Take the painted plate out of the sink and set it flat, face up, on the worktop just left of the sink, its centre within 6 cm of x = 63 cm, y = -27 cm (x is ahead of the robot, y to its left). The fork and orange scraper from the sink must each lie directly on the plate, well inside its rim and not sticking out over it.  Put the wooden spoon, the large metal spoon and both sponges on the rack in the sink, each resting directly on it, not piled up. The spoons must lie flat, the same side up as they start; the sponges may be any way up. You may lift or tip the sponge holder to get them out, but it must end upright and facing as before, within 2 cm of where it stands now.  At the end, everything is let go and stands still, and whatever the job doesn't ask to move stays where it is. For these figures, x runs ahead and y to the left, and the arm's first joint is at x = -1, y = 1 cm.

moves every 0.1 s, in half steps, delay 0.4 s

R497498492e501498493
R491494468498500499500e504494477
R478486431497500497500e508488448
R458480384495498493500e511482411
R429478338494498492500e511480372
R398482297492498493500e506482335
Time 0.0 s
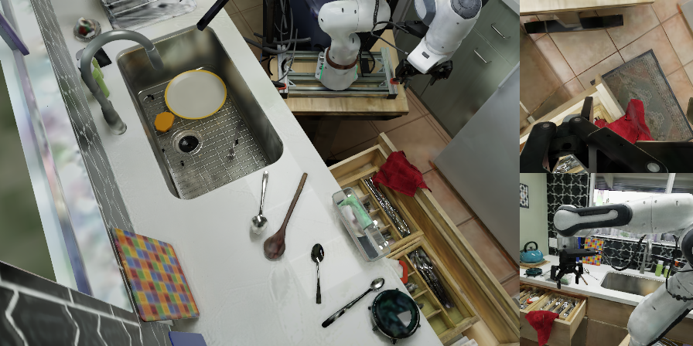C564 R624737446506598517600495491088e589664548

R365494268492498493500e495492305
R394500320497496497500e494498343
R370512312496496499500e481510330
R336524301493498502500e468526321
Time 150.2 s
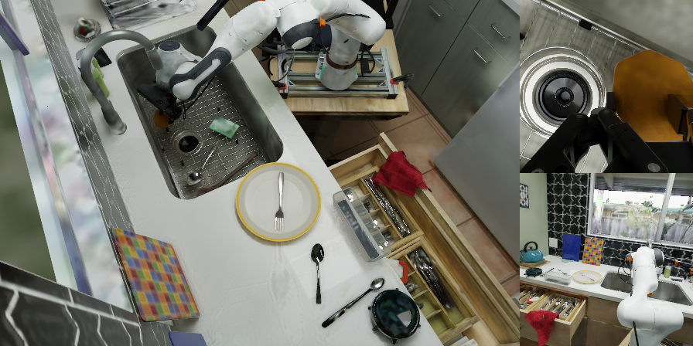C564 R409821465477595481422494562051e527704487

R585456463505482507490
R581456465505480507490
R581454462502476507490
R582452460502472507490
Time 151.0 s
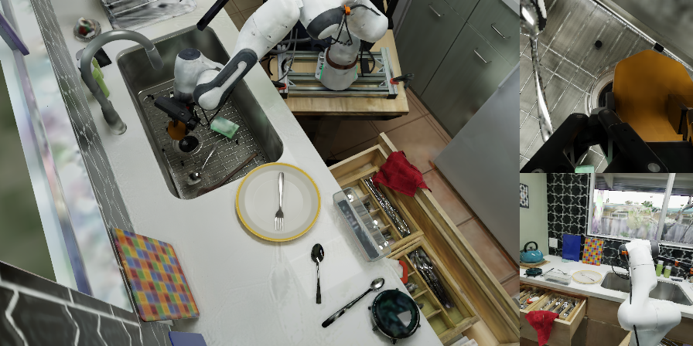C564 R428812446477595479413490548051e541692483

R577452458499460502490
R579452458498456499490
R581452456498452496490
R581450456498450496490
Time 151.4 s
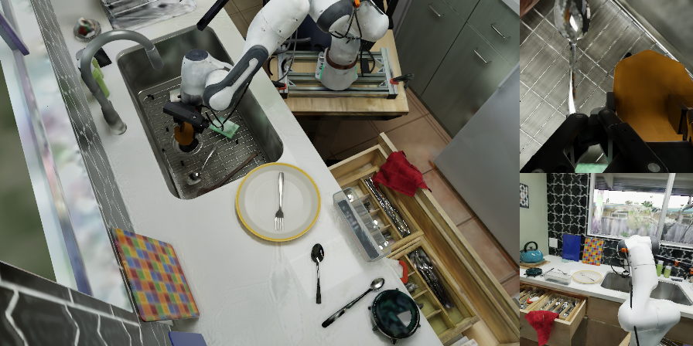C564 R436806438479595476407488534051e546687485

R579448455498448496490
R579448455500448494490
R578448454500446494490
R572448451500444494490
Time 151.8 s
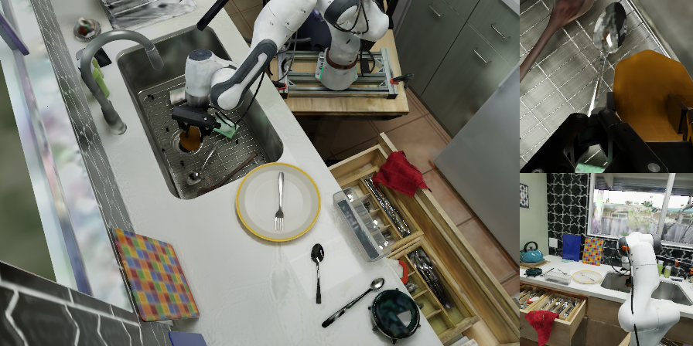C564 R444800429485595472402488514051e550683487

R569448449501444496490
R566450449500444497490
R564452447500444497490
R564454447500444497490
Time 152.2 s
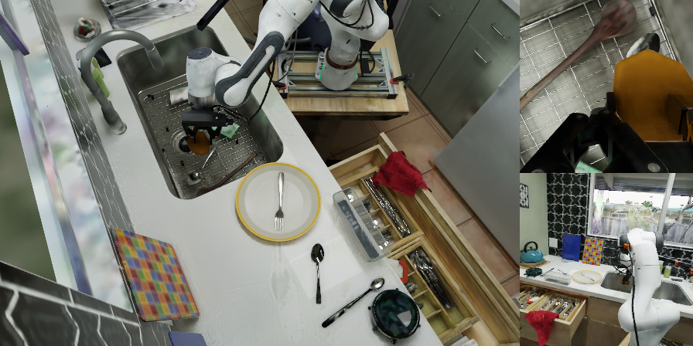C564 R454794421495595469401491489051e552680489

R563456446500444497490
R563456446501446498490
R561460445501446498490
R563462443501446498490
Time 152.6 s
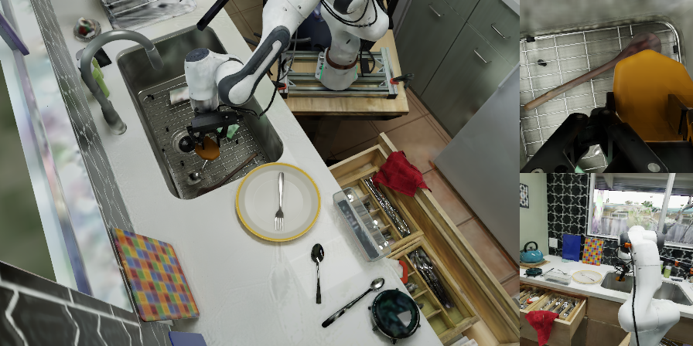C564 R462787413505595469407493463051e554678490

R563466440501446498490
R561472439500448500490
R558478437502448501490
R557486435502448501490
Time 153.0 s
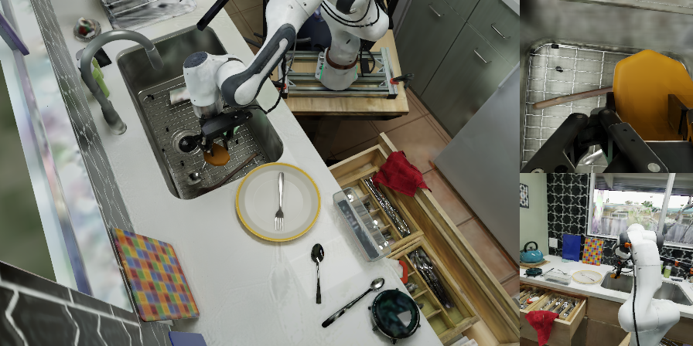C564 R471780404513595472419494441051e554679489

R556492432502448501490
R556496432502448501490
R558500431502450501490
R556502430502450501490
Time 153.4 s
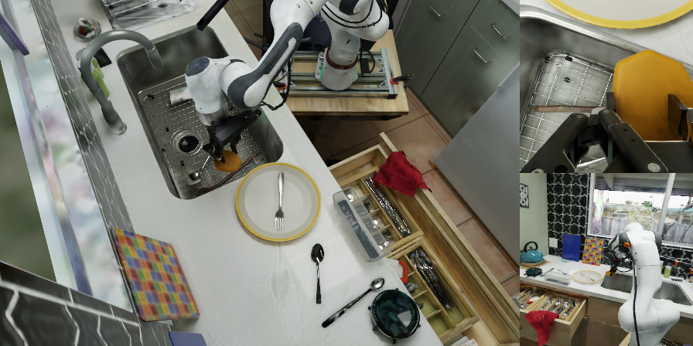C564 R480774395520595476436494424051e555680487

R555508431503450503490
R555512431503450503490
R554520433503452503490
R548526436502456501490
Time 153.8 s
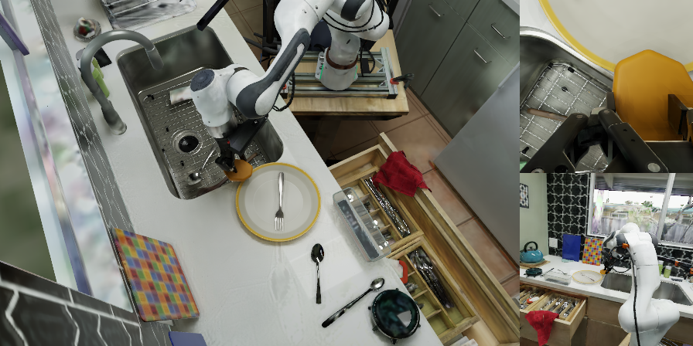C564 R489772386524595481455494411051e555683483

R535526451502466501490
R526532461502472501490
R521536470502476501490
R520536475502478501490
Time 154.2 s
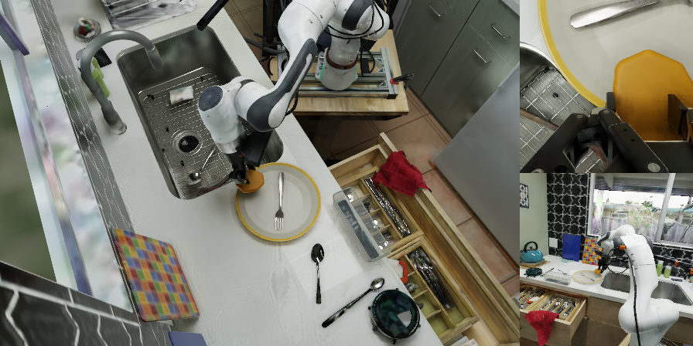C564 R498772377527596487475494403051e554687478

R520534477503482500490
R519528482503484500490
R516526485500486500490
R512526489500488500490
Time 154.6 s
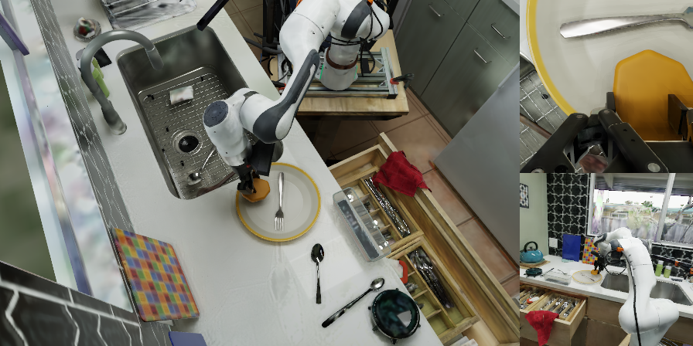C564 R500776372527596490484494401051e553691474

R512526492500490500490
R511528491500490500490
R511526491500492500490
R509522489499492502490
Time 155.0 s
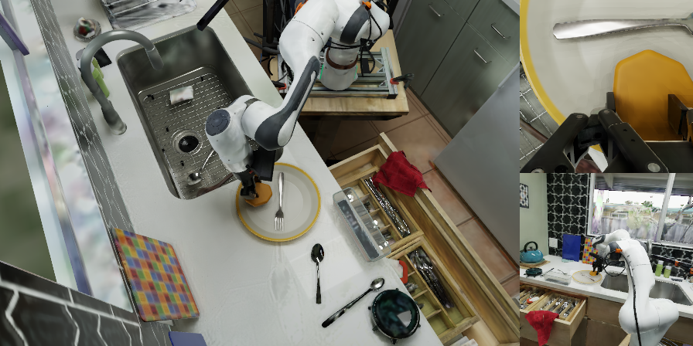C564 R502779370528596492488495401051e553694472

R509516489499492502490
R508516491499492502537
R508516491499494502537
R508516491499494502537
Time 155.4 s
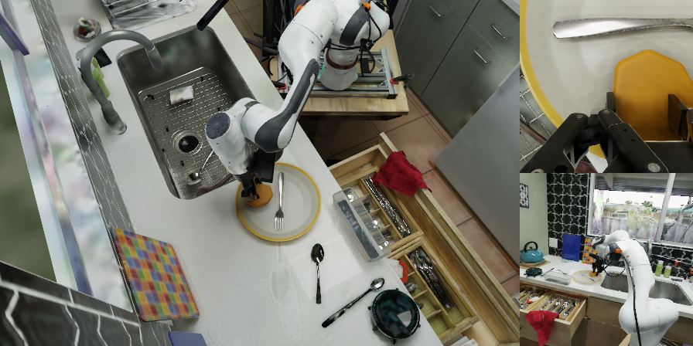C564 R502780371528596493489496401051e552694472

R506514490499494502529
R502508491499496502521
R497504495499498502512
R494500498
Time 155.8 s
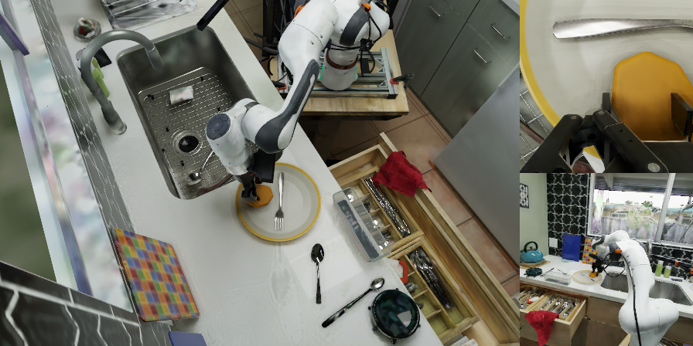C564 R503781370529596493491496401067e553695471

R494498500
hold
hold
hold
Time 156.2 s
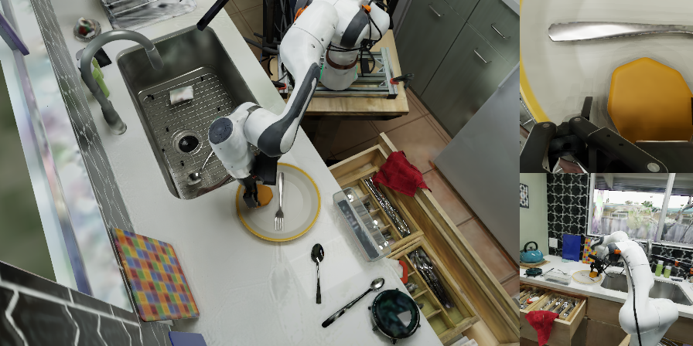C564 R503783369528596494493495400088e553695470

R504500498
R504500498
hold
hold
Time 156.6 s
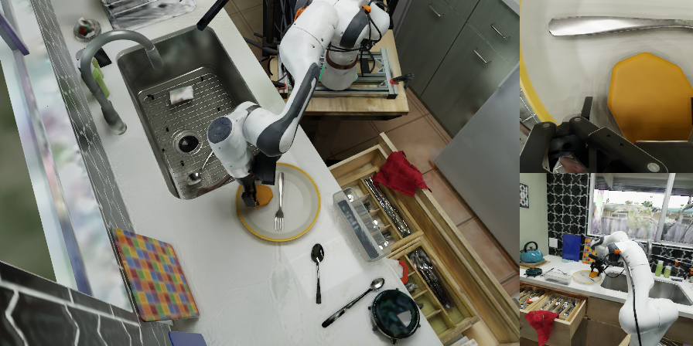C564 R503782369528596493493495400088e553696470

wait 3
R499482502
R499464502
R495420503
R495380506
R495354512
R496344517
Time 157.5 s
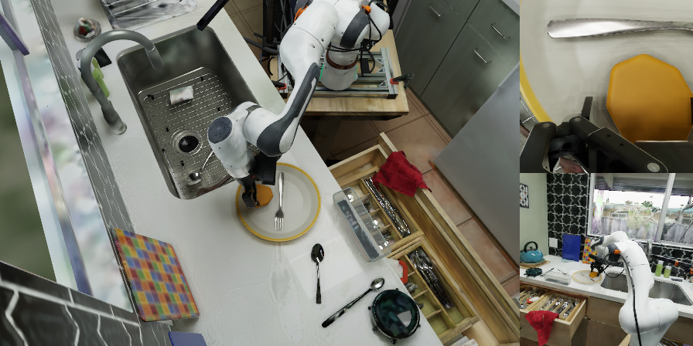C564 R502782369527596493492494400088e553695470

R494362519504504498500
R493384518505504497500
R494428516507504498500
R495462514507506498500
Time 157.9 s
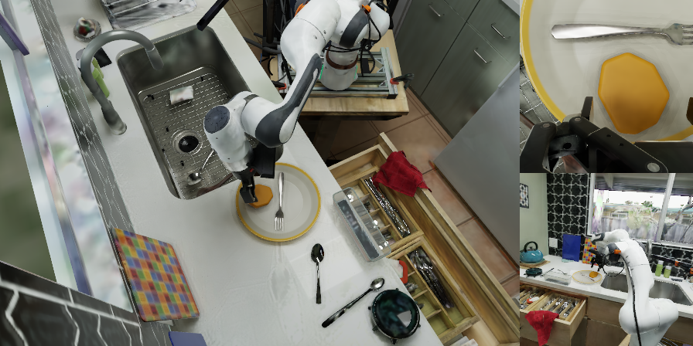C564 R501765368527596491494493400088e552695471

R494490510507506498500
R495504512507506498500
R495504512507504498500
R495500512507504498500
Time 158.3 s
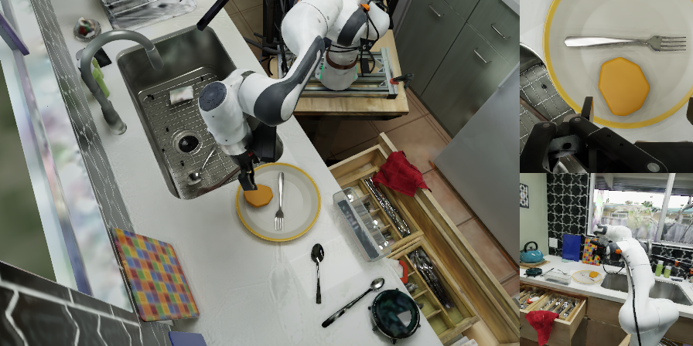C564 R501750369527596491494492400088e551695472

R496496510504504498500
R496496507
R499498504
hold
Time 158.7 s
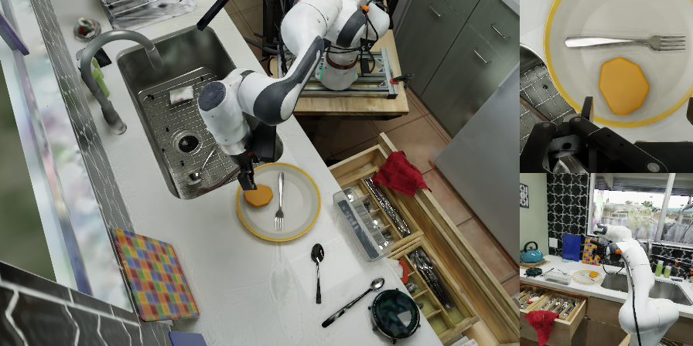C564 R501751369528596492493494400088e551695472

hold
hold
hold
hold
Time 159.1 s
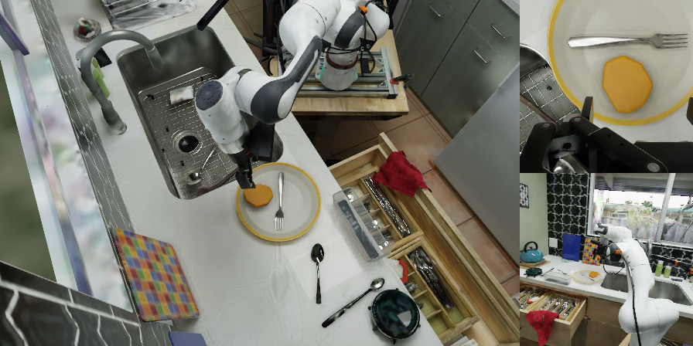C564 R500750370528596492492494401088e550696471

hold
hold
hold
hold
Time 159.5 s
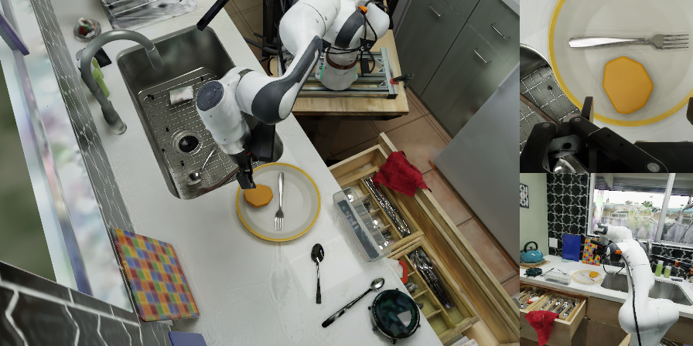C564 R500750370528596493492495400088e550696471

hold
hold
hold
hold
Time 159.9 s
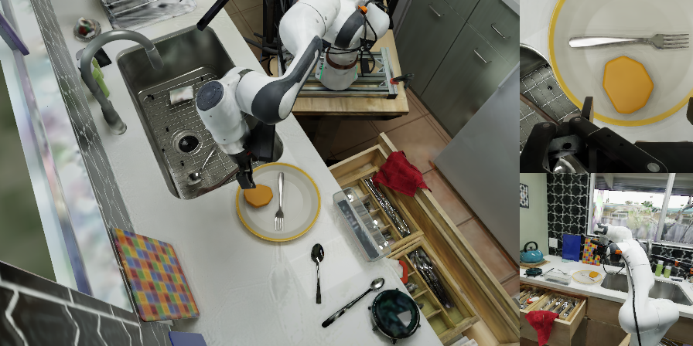C564 R500750370528596493492495400088e550696471

hold
hold
hold
hold
